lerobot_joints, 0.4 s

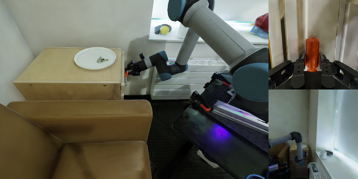R joints -198 -14 100 -210 -36 40, 680 124 -71, 57 66 -49, -31 -37 -87, 28. Camera 110 630 516, 49 -51 -71, -69 -72 5
{"j1.pos": -198.4, "j2.pos": -14.0, "j3.pos": 99.7, "j4.pos": -210.2, "j5.pos": -36.1, "j6.pos": 40.0, "grip.pos": 32}

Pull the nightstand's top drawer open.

{"j1.pos": -199.9, "j2.pos": -13.9, "j3.pos": 101.2, "j4.pos": -209.8, "j5.pos": -35.4, "j6.pos": 37.8, "grip.pos": 0}
